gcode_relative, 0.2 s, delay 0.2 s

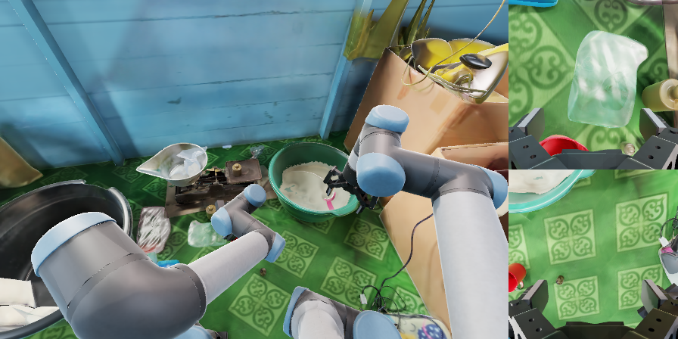R 326 -216 440, -4 3 -100, -68 -73 1, 85. L 417 170 139, 9 45 -89, 96 20 19, 85. Camera -43 71 1008, 66 -4 -75, -4 -100 1

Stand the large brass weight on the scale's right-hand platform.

T2 G91 G1 X38.7 Y29.2 Z-4.5 A-11.7 B-3.2 C15.9 S85.0
